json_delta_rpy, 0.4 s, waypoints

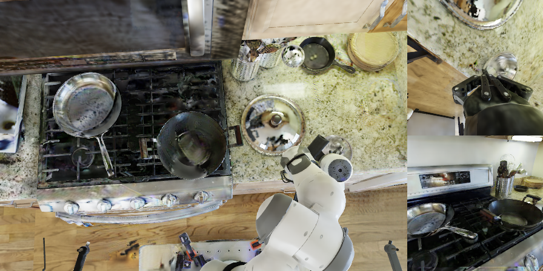R 413 -399 40, 24 -22 -95, 68 -66 33, 3. Camera 190 93 1421, 25 -2 -97, -5 -100 0

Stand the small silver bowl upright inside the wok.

{"arm": {"position": {"x": 5.4, "y": 67.9, "z": 131.3}, "rotation": {"roll": 0.0, "pitch": 0.1, "yaw": 0.1}, "grip": 0.00}}
